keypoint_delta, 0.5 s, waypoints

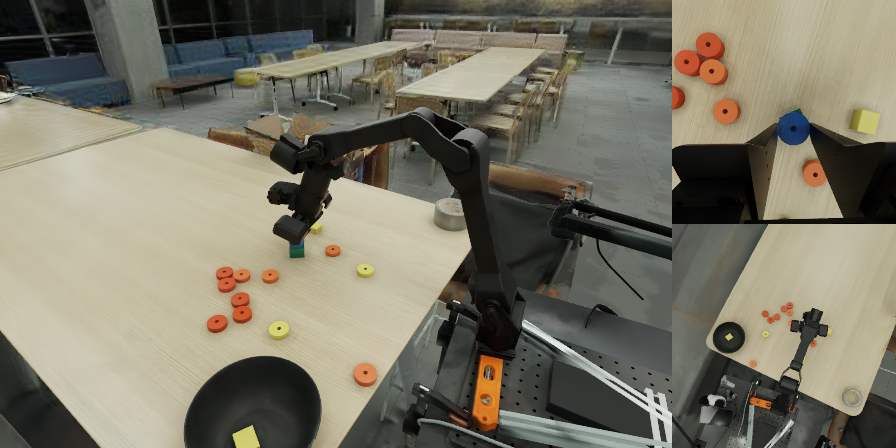R -88 462 698, -31 94 11, 33 0 94, 31. Camera 515, 0 52 85, 100 0 0

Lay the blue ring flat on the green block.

R498512506510499532490499473
